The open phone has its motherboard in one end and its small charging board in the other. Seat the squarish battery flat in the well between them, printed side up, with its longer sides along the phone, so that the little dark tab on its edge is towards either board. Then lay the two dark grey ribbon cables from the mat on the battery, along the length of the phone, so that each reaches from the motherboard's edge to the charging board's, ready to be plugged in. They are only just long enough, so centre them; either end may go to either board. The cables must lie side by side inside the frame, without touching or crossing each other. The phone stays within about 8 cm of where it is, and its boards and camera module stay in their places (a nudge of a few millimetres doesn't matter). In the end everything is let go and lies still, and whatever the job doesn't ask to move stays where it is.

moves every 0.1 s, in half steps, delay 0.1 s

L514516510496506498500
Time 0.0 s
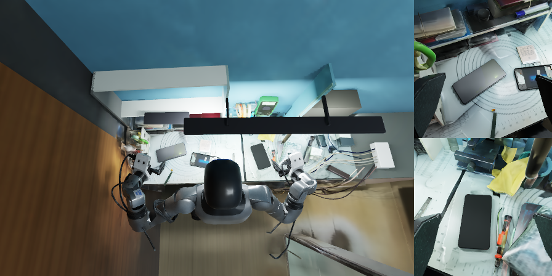C573 R579725297467559573593506537082e579722236 L443708293531559575593496465082e435705230

L529532519494514498500
L545548527490518496500
L555556532488522498500e494498516
L551552527488520498500e494490512
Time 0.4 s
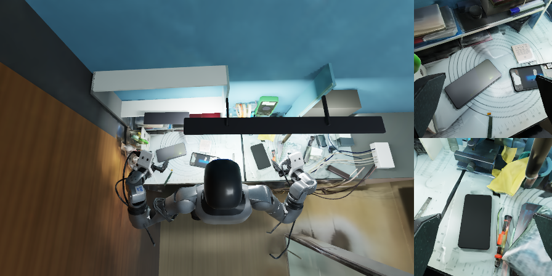C573 R579725297467559573593506537082e579722236 L447714297536560571591493459082e434706233

L553552527488516496500
L555550532492514496500
L549542523492512498500
L549546521492508498500
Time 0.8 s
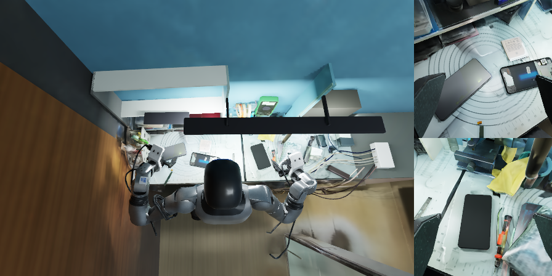C573 R579725297467559573593506537082e579722236 L455723302543565563587488453082e433706236

L551548525492504500500
L543536519494504498500
L545538519494502498500
L547542523496500500500
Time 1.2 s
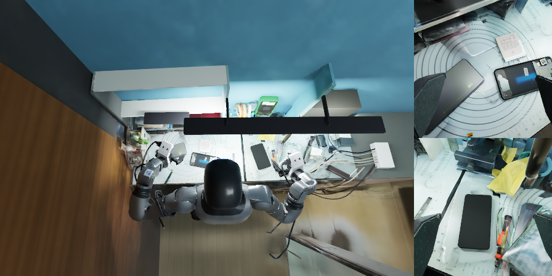C573 R579725297467559573593506537082e579722236 L462731306544568559587485452082e431705241

L555546526496498500500
L553546521494496500500
L550542517494492500500
L546540515494492500500
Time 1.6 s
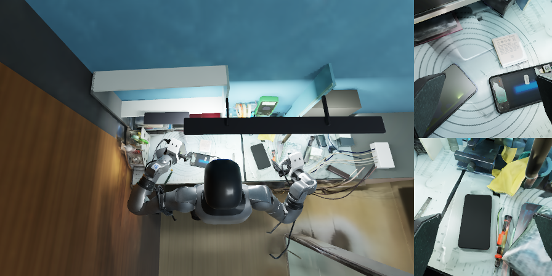C573 R579725297467559573593506537082e579722236 L470739310541571558588486454082e430702248

L546540513494490500500e500468556
L544542513494490502500e504512556
L546552507490484502500
L548564501486484504500
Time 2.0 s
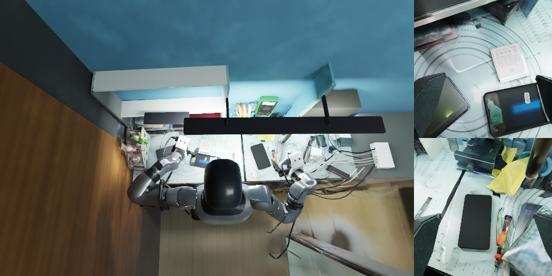C573 R579725297467559573593506537082e579722236 L478744316537570561591487460082e431702258

L546566505486482514500
L544562511488480518500
L528538507494488514500
L520532509496488514500
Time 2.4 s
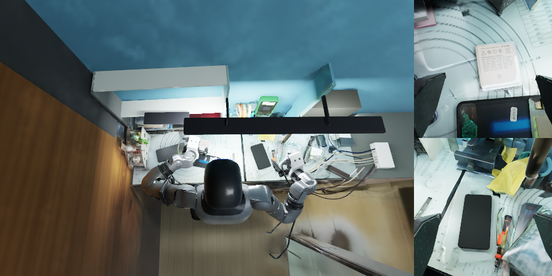C573 R579725297467559573593506537082e579722236 L488756317526578557595488473082e439720268

L524526513498486514500
L533522519500486512500
L524518517500488512500
L514508514502492508500
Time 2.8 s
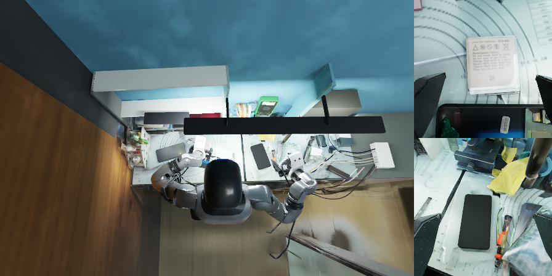C573 R579725297467559573593506537082e579722236 L492762318517581556598493480082e445726272

L514502514504494506500e528520509
L514500514504494504500e528520507
L516498514504496504500
L508496516506494506500
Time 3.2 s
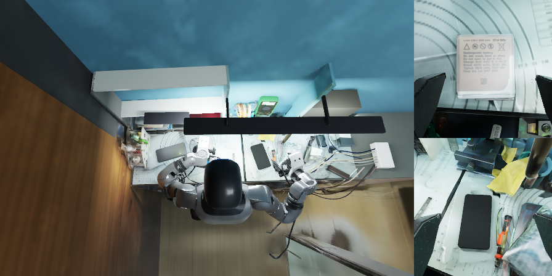C573 R579725297467559573593506537082e579722236 L494765319511583555599496485082e450730274

L512494514506496504500
L514494512506498502500
L516494514506498502500
L514492512
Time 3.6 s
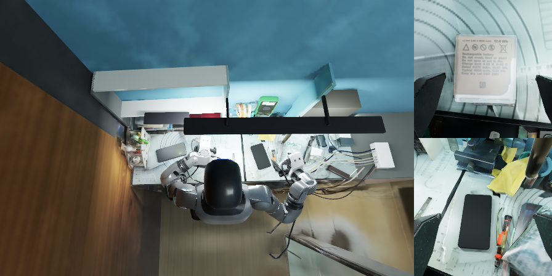C573 R579725297467559573593506537082e579722236 L495767319507584554599500488082e453732275

L512488512506500500500
L508486510506502498500
L510484510506502498500
L510484508506502498500
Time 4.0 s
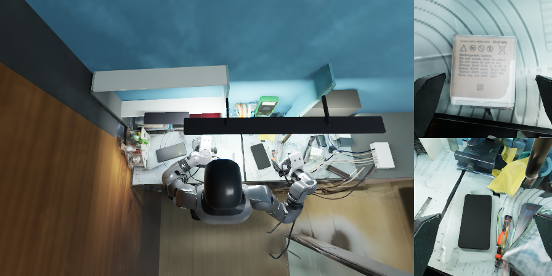C573 R579725297467559573593506537082e579722236 L495768320505584554599501490082e455732276

L510484508506502498500
L508488506506502498500
L508490504
L504494502
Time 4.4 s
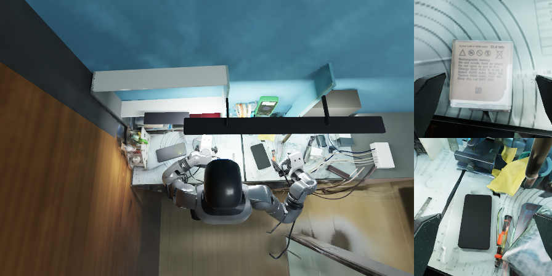C573 R579725297467559573593506537082e579722236 L496766321505583556599501489082e455732276

L502496502
hold
hold
hold
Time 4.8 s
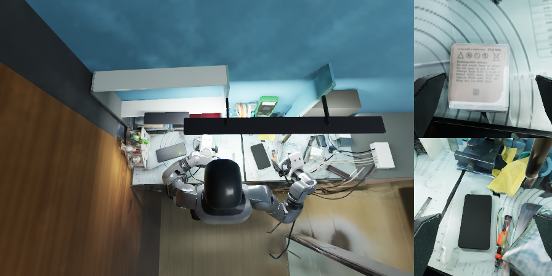C573 R579725297467559573593506537082e579722236 L497766321506582557599500489082e455732276

hold
L492506502
L486512504498502500500
L482514504
L484514502
L490514500
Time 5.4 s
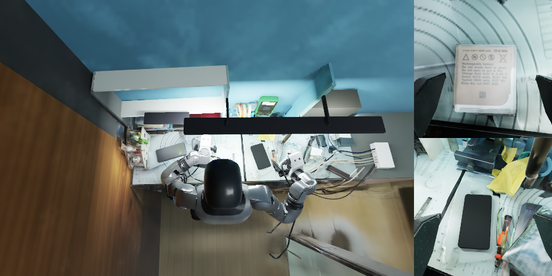C573 R579725297467559573593506537082e579722236 L495767322507582557599501488082e453731276

L492516500
L494518498
L494520498
L496518498
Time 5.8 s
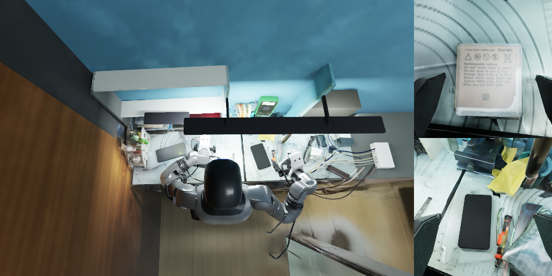C573 R579725297467559573593506537082e579722236 L494769322507582557599501488082e453731275

L498512496
L498508496
L498506496498500500468
L498506496498500500468
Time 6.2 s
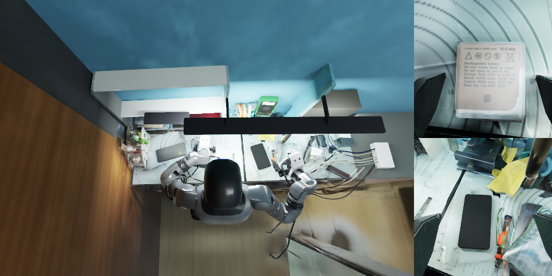C573 R579725297467559573593506537082e579722236 L494770322506582557599501488076e453732275

L498506496498500500481e504508492
L498506496498500500487e504508492
L496506496498500500487
L498506496498500500487
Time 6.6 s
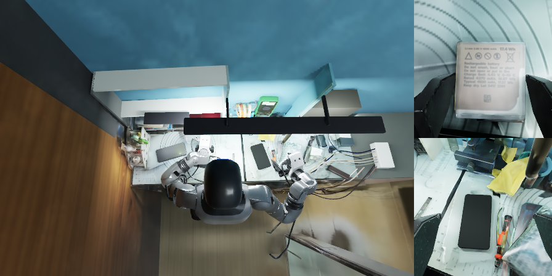C573 R579725297467559573593506537082e579722236 L494770322507582557599500488063e454732274

L498506496
L498506496
L498506496
L498506494
L498506494
L498506496
L498506496
L498506496
L498490492498508500490
L496476490498514500490
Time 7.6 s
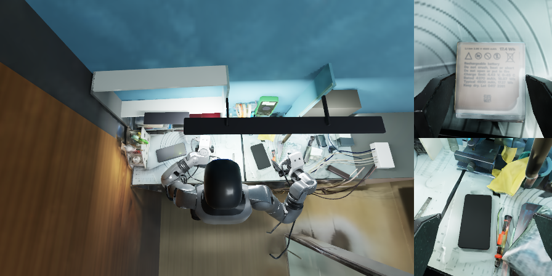C573 R579725297467559573593506537082e579722236 L494770322507582557599500488063e453732274

L498468484500528500490
L504464486502538496490
L506470486504546496490
L508476486504546496490
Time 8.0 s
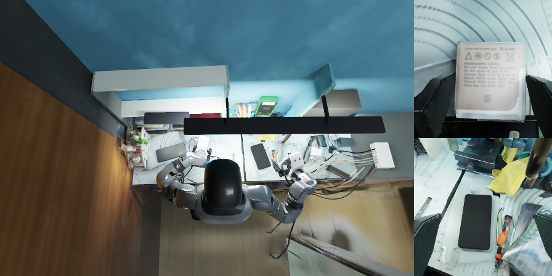C573 R579725297467559573593506537082e579722236 L492767319515583554596501472063e448729274

L508480486504546496490e476478493
L506482490506546496490e478478493
L502484490506546496490
L498488488504544498490
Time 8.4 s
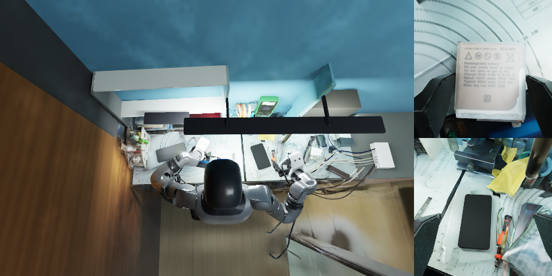C573 R579725297467559573593506537082e579722236 L493765316532582547584498446063e443724273

L500488486504544498490
L502488486504546500490
L500490486504546500490
L502490488504546498490
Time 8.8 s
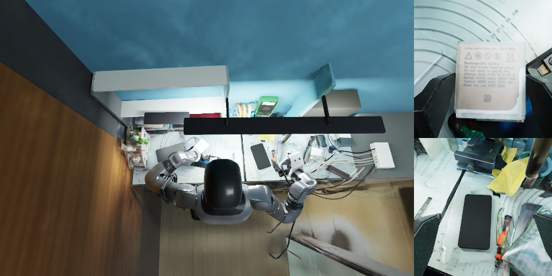C573 R579725297467559573593506537082e579722236 L492764312544582537567498426063e439718272

L502492488504544498490
L502492488506546498490
L500494486504546500490
L496494488504544500490
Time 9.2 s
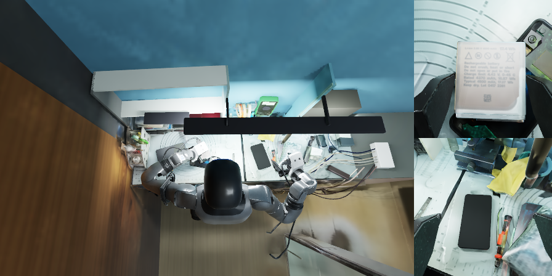C573 R579725297467559573593506537082e579722236 L492764308553582523544497410063e437714272

L496496488504544500490
L494496488504544500490
L496496488506544500490
L494498488506544500490
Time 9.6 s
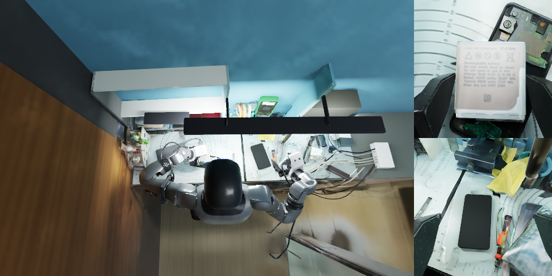C573 R579725297467559573593506537082e579722236 L492764305557582508518497402063e436711272

L494500488504542500490
L494500492504538502490e504506502
L494500496504530502490e504508502
L498500500506522500490
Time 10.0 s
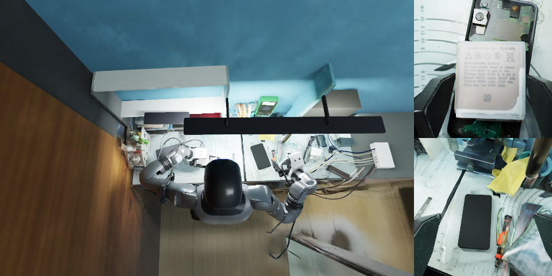C573 R579725297467559573593506537082e579722236 L491765301557582493493496400063e436711273

L496502504506516498490
L500504502504516498490
L498506500502512500490
L498502502502506500490
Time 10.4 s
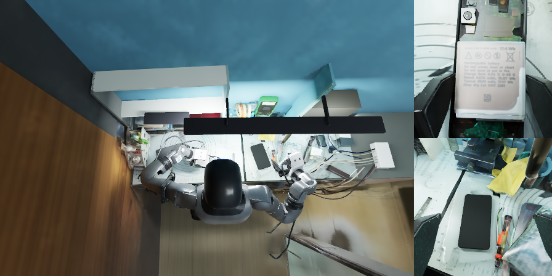C573 R579725297467559573593506537082e579722236 L491767300556582488482498402063e437712273

L500496508
L502494508
L502494508
L502494508
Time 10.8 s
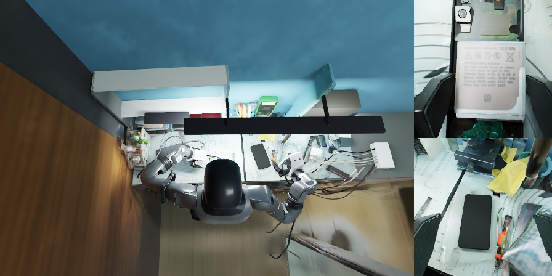C573 R579725297467559573593506537082e579722236 L490767299556582487481497402063e437712273

L502494508
L500496506
L500496504
hold
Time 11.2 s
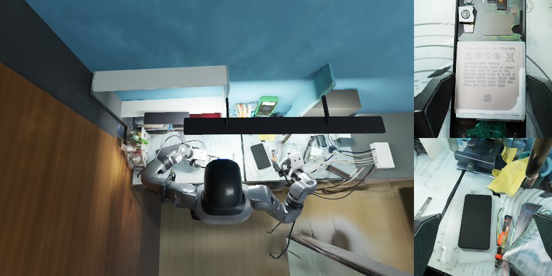C573 R579725297467559573593506537082e579722236 L490767300556582488481498402063e437712273

hold
L500504502
L500510500
L502514500
L500514496
L500512494
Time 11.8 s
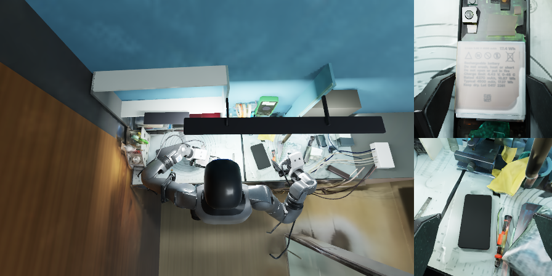C573 R579725297467559573593506537082e579722236 L491767301556582488480500402063e437713273

L498510494
L500508494
L500506492
L500506492
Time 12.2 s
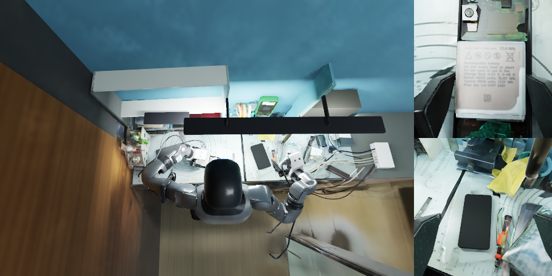C573 R579725297467559573593506537082e579722236 L491768301556582489481500402063e438713273

L500506492
L500504494
L500502496
hold
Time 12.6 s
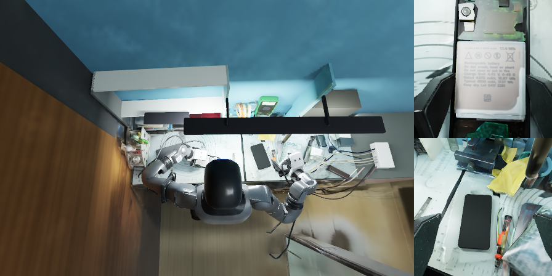C573 R579725297467559573593506537082e579722236 L491768300556582488481499402063e438713273

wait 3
L500500500502500500514
L500500500502500500511
L500500500502500500507
hold
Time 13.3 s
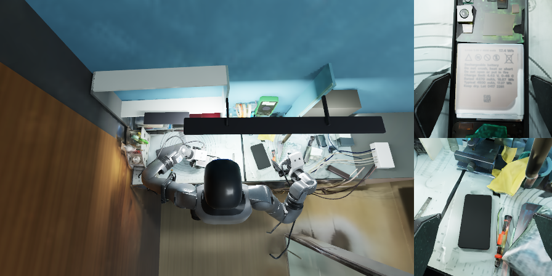C573 R579725297467559573593506537082e579722236 L491768300556582488480499402073e438713273

hold
hold
L504488500500506502500
L510474500500514502500
L522472503502528504500
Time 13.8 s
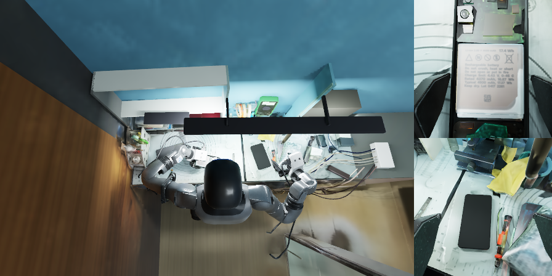C573 R579725297467559573593506537082e579722236 L491767300555582488479500402073e438713274

L532478501504536506500
L538488499506542508500
L534494501506540510500
L534498501506540510500
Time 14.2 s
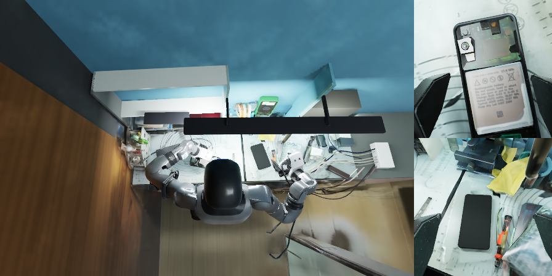C573 R579725297467559573593506537082e579722236 L498763300550584478457501409073e442713280

L536498503506540510500
L538500503508542510500
L538502503508542510500
L538502503510540510500
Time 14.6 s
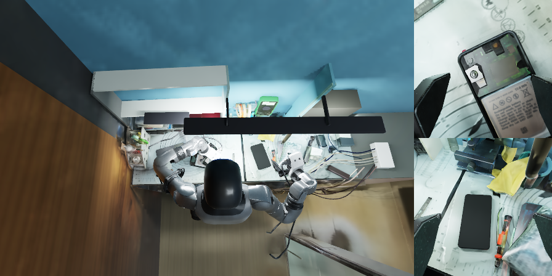C573 R579725297467559573593506537082e579722236 L505763300539587470436502424073e450715288

L540502505510540510500
L540502505510540508492
L540502505510540508492
L538502507512540508486
